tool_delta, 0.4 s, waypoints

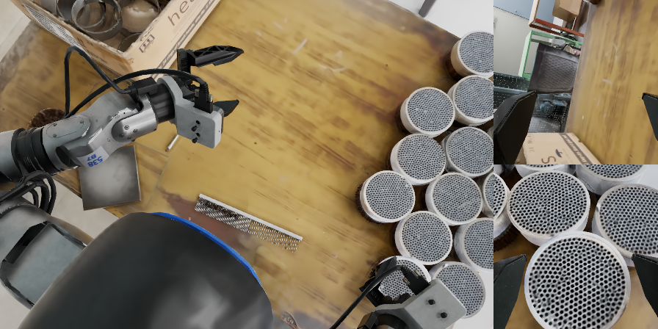R 249 633 -46, 57 64 51, 66 2 -75, 82. L -18 534 238, 83 35 44, -9 86 -51, 82. Camera 700, 0 98 21, 100 0 0

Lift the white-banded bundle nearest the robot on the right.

R499499500499500500500 L511504506499502509500
